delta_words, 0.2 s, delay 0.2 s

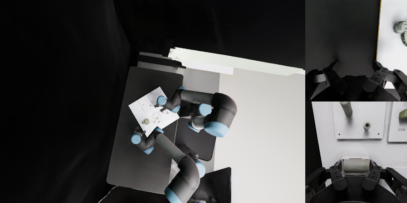R 83 1263 160, 3 100 2, -85 4 -52, 64. L -127 1284 -145, 0 100 0, 86 0 52, 85. Camera 1293, 0 99 15, 100 0 0

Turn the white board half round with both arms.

R left 31 near 5 ccw 13 close 40 L right 46 up 2 near 41 ccw 13 open 1
